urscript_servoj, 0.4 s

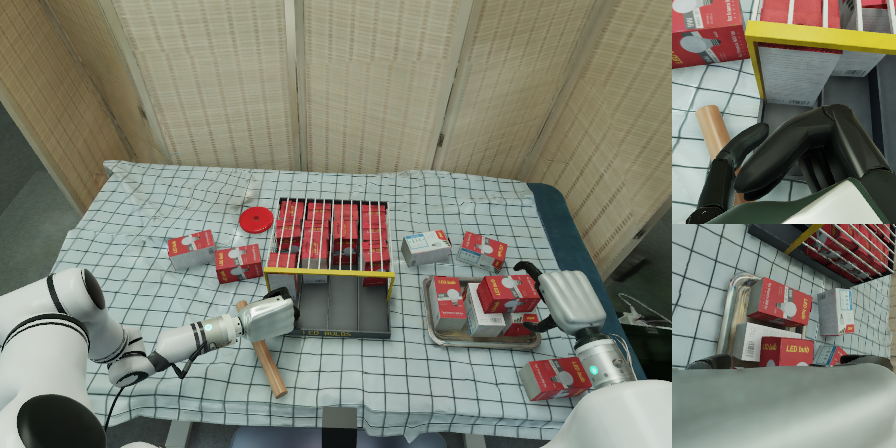R joints 10 -74 3 -88 -90 85 -15, 351 -354 182, 43 45 -78, 84 13 53, 96, tips -16 72 137, -24 156 139, -30 84 91, -39 83 66, -55 82 58. L joints -51 -97 22 -61 95 75 67, 393 132 63, 67 1 -75, 6 -100 4, 26, tips 0 94 120, 19 117 145, 20 81 84, 34 84 73, 49 86 63. Camera -44 12 827, 66 -1 -75, 1 -100 2
servoj([0.1695, -1.2916, 0.0532, -1.5392, -1.5657, 1.4893, -0.2620]) # right
rq_move(0) # right
set_thumb([-0.016, 0.072, 0.137]) # right
set_index([-0.024, 0.156, 0.139]) # right
set_middle([-0.030, 0.084, 0.091]) # right
set_ring([-0.039, 0.083, 0.066]) # right
set_little([-0.055, 0.082, 0.058]) # right
servoj([-0.8874, -1.6944, 0.3859, -1.0710, 1.6637, 1.3012, 1.1697]) # left
rq_move(185) # left
set_thumb([0.000, 0.094, 0.120]) # left
set_index([0.019, 0.117, 0.145]) # left
set_middle([0.020, 0.081, 0.084]) # left
set_ring([0.034, 0.084, 0.073]) # left
set_little([0.049, 0.086, 0.063]) # left

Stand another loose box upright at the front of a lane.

servoj([-0.8043, -1.5648, 0.3181, -1.4441, 1.5090, 1.2950, 1.2802]) # left
rq_move(137) # left
set_thumb([0.000, 0.092, 0.123]) # left
set_index([0.018, 0.122, 0.147]) # left
